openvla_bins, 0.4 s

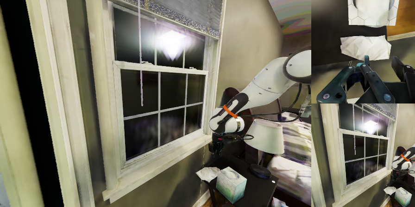R 422 359 766, -1 98 21, -92 7 -39, 48. Camera 706, 0 -98 -20

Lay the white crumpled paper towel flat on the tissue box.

127 153 152 128 128 128 129
